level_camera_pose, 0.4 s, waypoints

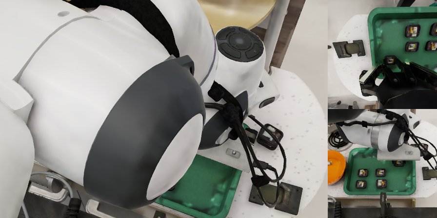R 101 933 424, -1 100 0, -93 -1 36, 43. Camera 954, 0 88 48, 100 0 0
R525733356499600500407499536043

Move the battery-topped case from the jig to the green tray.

R525733356499600500407499536058
